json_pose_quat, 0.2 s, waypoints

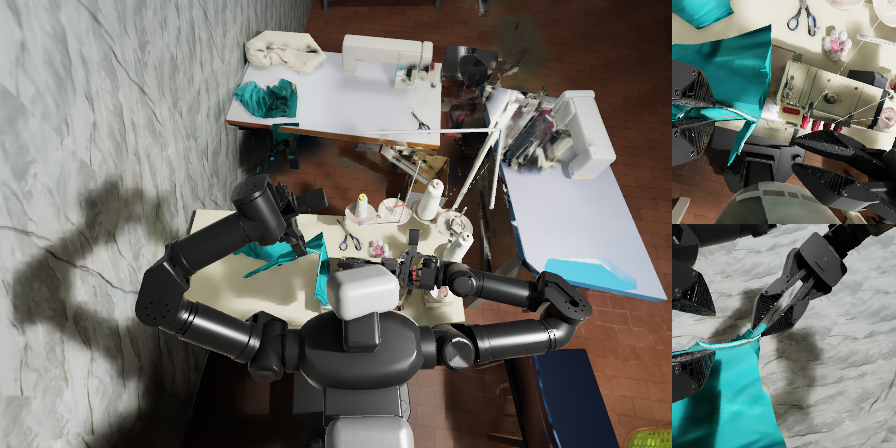R 243 39 466, 15 99 0, 55 -8 -83, 31. L 277 147 488, -13 -28 -95, -97 -17 18, 9. Camera -128 49 1408, 47 0 -88, -2 -100 -1
{"right": {"position": [0.243, 0.039, 0.466], "rotation": [0.659, -0.690, -0.155, -0.257], "gripper": 0.031}, "left": {"position": [0.277, 0.147, 0.488], "rotation": [0.149, 0.765, -0.626, 0.040], "gripper": 0.009}}

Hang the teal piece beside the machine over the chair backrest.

{"right": {"position": [0.237, 0.066, 0.451], "rotation": [0.660, -0.676, -0.163, -0.283], "gripper": 0.030}, "left": {"gripper": 0.000}}
